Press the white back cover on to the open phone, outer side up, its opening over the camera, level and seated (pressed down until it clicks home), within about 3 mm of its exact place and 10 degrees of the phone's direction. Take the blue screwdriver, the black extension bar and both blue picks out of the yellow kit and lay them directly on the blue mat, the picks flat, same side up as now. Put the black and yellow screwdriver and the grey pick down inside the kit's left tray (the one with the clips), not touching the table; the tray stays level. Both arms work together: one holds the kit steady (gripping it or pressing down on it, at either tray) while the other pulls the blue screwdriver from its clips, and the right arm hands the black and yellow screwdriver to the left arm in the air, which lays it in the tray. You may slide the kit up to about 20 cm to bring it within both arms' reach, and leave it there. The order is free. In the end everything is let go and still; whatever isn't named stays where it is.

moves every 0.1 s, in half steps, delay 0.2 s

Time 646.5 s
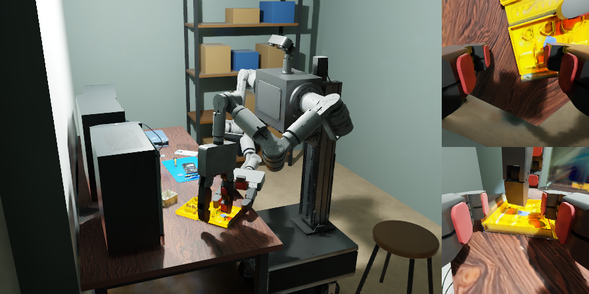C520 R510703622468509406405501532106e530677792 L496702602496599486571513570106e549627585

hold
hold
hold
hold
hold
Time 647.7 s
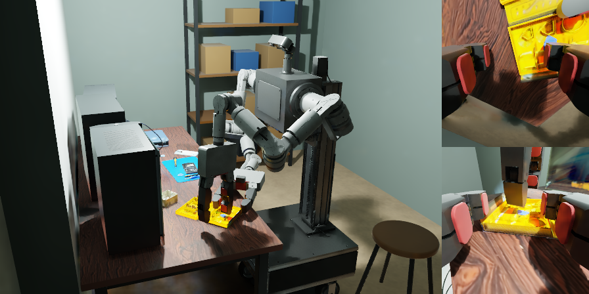C520 R510704622468509406405502532106e530677792 L496703602496599486571513570106e549627585

R500504500
hold
hold
hold
hold
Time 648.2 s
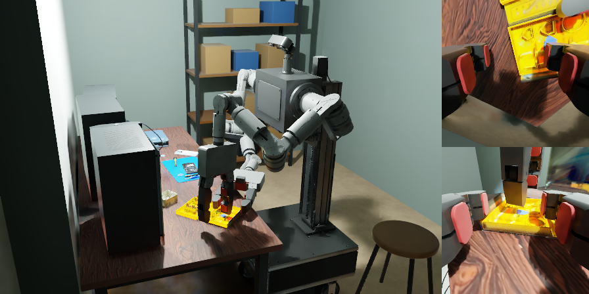C520 R510704622468509406405501532106e529677792 L496703602496599486571513570106e549627585

hold
L500502500
L498504499
R500502500 L499504497
L500504500
R500502500 L500504500
L498504499
R500504500 L499504497
L501504498
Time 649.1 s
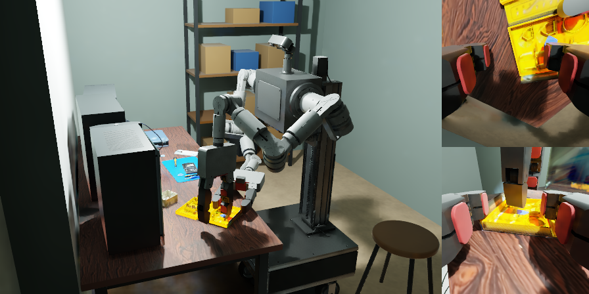C520 R510704622468509406405501532106e529677792 L496704602496599486571513570106e550628584

L500504500e500512506
R500502500 L498504499e500512506
R502502501 L499506497
R502502501 L500504500
hold
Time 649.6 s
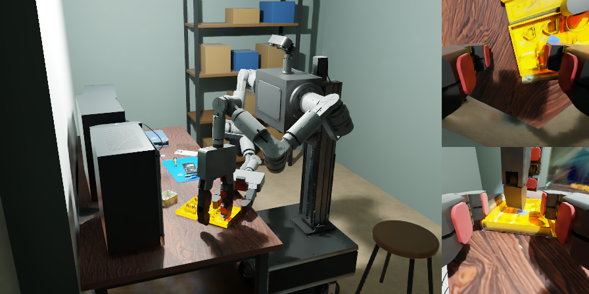C520 R510704622468508406405501532106e529677792 L496705601496599486570513570106e550629585

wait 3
L500502500
L500502500
L500504500
L500504500
L500504500
hold
L500504500
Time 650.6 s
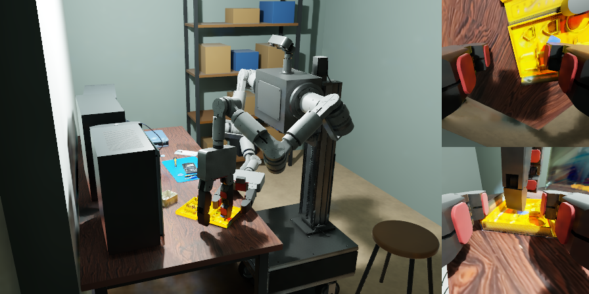C520 R510704622468508406405501532106e529677792 L495706601496599486570513570106e550630585

L500504500
L500500500
hold
L500500500
L501498498
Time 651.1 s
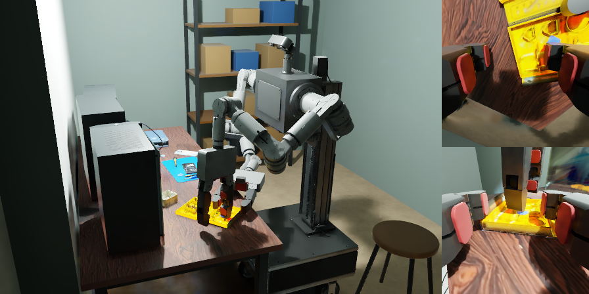C520 R510704622468508406405501532106e529677792 L495706601496599486571513569106e550630585

L502496501
hold
L508498496500486500500
L517500496500472500500
L521500495500468500500
L520500497500468500500
L511502498500480500500
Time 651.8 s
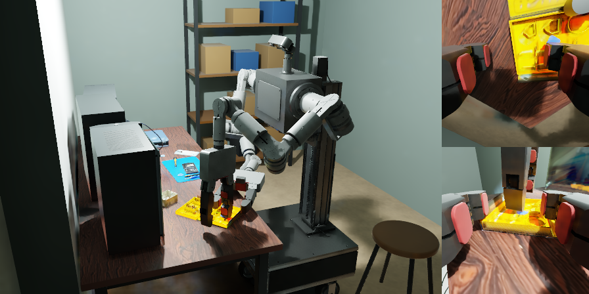C520 R510704622468508406405501532106e529677792 L498706600498599485561513578106e550630585

L510502497500482500500e500492494
L513502499500476500500e500490494
L513500500500480500500
L512500502500480500500
L512500502500476500500
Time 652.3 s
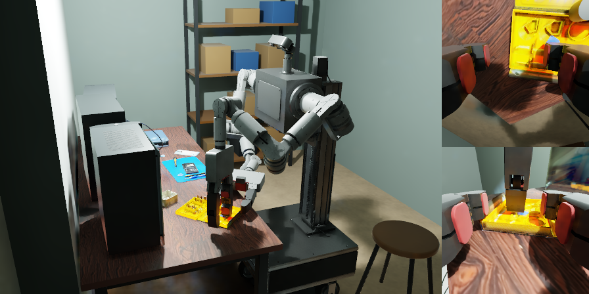C520 R510704622468508406405501532106e529677792 L501706600501599485542513590106e550631586

L513500500501478498500
L506500500500488500500e502486490
L506500502500488500500e502484488
L507498503500484500500
L507498503500484500500
